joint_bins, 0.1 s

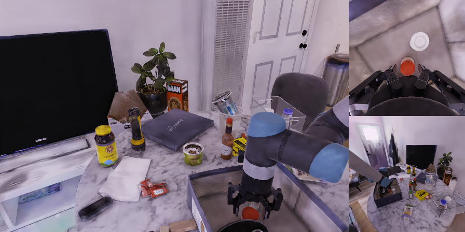R joints -177 -70 128 -148 -90 58, 448 159 54, 0 0 -100, -82 -57 0, 66. Camera 265 604 582, 66 -60 -44, -69 -73 -3

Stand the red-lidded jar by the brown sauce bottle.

128 128 128 128 128 128 199
